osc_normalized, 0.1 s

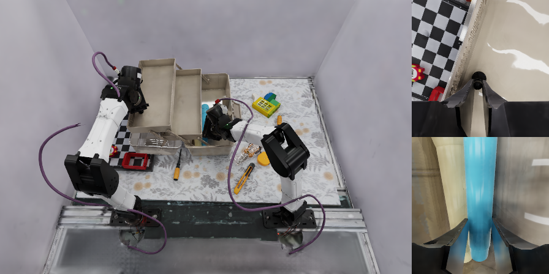R 365 26 43, 54 39 -75, 3 -90 -44, 31. L 378 291 229, 60 22 -77, 38 -93 2, 12. Camera -190 -3 947, 52 3 -86, 1 -100 -2

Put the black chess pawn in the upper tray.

[0.000, 0.000, 0.000, 0.000, 0.000, 0.000, 1.00, 0.005, -0.003, 0.004, 0.000, -0.004, 0.002, 1.00]
